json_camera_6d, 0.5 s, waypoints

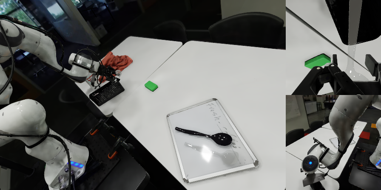R -182 -133 1122, 83 31 46, -9 -74 66, 55. Camera 684, -40 -66 -64
{"arm": {"position": [-0.182, -0.133, 1.122], "rotation": [-0.553, 0.589, 0.590, -0.087, -0.744, 0.662], "gripper": 0.055}}

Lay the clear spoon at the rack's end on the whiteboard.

{"arm": {"position": [-0.182, -0.132, 1.120], "rotation": [-0.552, 0.591, 0.588, -0.088, -0.743, 0.663], "gripper": 0.015}}
